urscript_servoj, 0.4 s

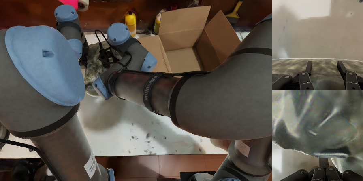R joints -45 -117 -107 -39 79 -62, 562 35 174, 22 -5 -97, 94 26 20, 1. L joints -80 -116 -106 -48 90 -82, 590 234 163, 0 0 -100, 100 3 0, 45. Camera 72 8 908, 44 -3 -90, -2 -100 2
servoj([-0.7902, -2.0413, -1.8668, -0.6798, 1.3846, -1.0789]) # right
rq_move(252) # right
servoj([-1.3894, -2.0221, -1.8577, -0.8342, 1.5743, -1.4282]) # left
rq_move(123) # left

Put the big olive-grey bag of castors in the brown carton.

servoj([-0.7897, -1.9981, -1.8532, -0.7210, 1.3920, -1.0849]) # right
rq_move(253) # right
servoj([-1.3998, -1.9802, -1.8432, -0.8948, 1.5657, -1.4475]) # left
rq_move(122) # left
